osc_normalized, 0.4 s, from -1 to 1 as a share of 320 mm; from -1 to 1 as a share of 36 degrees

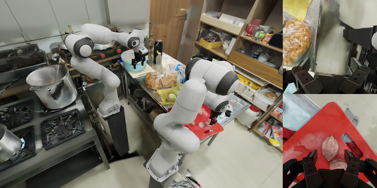R 478 -380 73, 0 0 -100, -88 -48 0, 56. L 330 335 314, -1 0 -100, -100 0 1, 85. Camera -389 -502 976, 49 55 -67, 74 -67 0

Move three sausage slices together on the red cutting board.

[0.000, 0.000, -0.001, 0.000, 0.000, 0.000, -0.32, 0.000, 0.000, 0.000, 0.000, 0.000, 0.000, -1.00]
